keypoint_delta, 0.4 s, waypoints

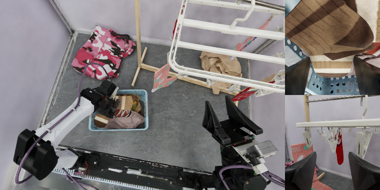R 222 431 101, -23 -53 82, 96 -1 27, 57. L -200 798 140, -3 99 10, 93 7 -36, 73. Camera 858, 0 96 28, 100 0 0

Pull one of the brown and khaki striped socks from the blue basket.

R500500500496500499504500501 L481357477521481567541488553
